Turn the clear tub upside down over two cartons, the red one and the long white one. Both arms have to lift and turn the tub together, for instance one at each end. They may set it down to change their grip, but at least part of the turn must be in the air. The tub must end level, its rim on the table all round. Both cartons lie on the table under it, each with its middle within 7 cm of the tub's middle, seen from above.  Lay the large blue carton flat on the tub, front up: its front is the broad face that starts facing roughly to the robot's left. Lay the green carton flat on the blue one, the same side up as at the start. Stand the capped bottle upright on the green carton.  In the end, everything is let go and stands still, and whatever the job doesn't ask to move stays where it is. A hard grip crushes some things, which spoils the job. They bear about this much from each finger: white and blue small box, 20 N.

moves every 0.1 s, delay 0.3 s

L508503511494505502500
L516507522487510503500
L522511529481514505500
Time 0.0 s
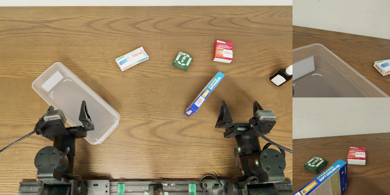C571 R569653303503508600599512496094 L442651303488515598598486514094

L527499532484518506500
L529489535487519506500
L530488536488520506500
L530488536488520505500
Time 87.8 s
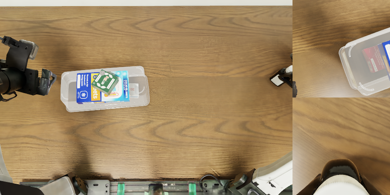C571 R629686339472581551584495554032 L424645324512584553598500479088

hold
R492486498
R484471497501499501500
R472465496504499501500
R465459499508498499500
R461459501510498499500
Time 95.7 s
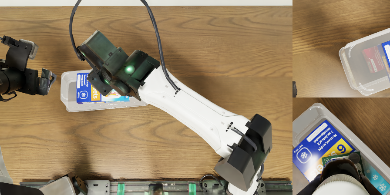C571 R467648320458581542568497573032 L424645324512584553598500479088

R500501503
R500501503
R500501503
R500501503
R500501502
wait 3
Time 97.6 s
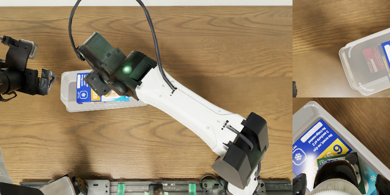C571 R468650321461582543570495572066 L424645324512584553598500479088

R533460474511497504500
R525476481508498502500
R527489481510497500500
R531497480512496500500
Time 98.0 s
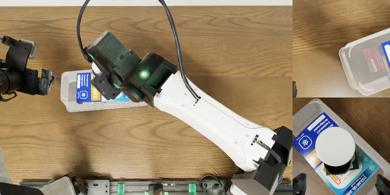C571 R477637315458578547569494572066 L424645324512584553598500479088

R540498476514496499500
R531493481513497499500
R532491481503499498500
R532495482495500497500
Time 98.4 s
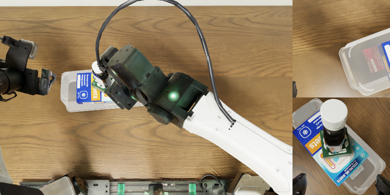C571 R486636310455571554567487573066 L424645324512584553598500479088

R534498481490501497500
R529495484490502500500
R517494489493501502500
R512491491494501503500
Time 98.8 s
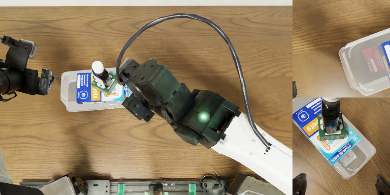C571 R497634304458573554566484573066 L424645324512584553598500479088

R512490491494501503500
R513486491495502504500
R510482493496502505500
R509482493497501505500
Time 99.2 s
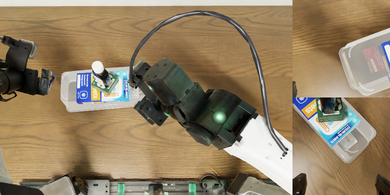C571 R503635300462579548567488574066 L424645324512584553598500479088

R507484494497501505500
R508486494497501505500
R508486494497501504500
R507486494497501504500
